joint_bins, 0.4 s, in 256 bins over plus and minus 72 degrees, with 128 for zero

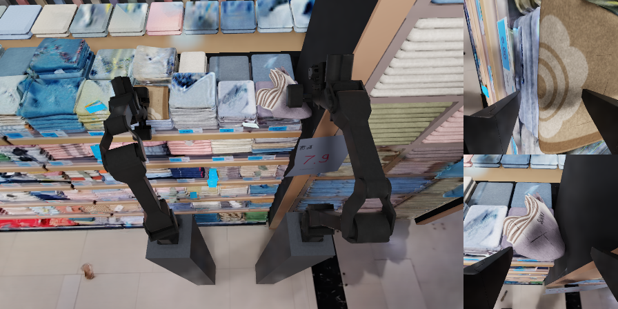R joints 1 69 72 -44 0 -1, 348 -222 286, 76 1 -65, 3 -100 2, 86. L joints 19 103 68 -23 9 -76, 426 342 84, 54 2 -84, 84 3 54, 65. Camera -197 27 872, 50 -1 -87, -2 -100 0

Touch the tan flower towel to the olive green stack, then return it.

128 128 128 128 128 128 254 128 127 127 128 128 128 193
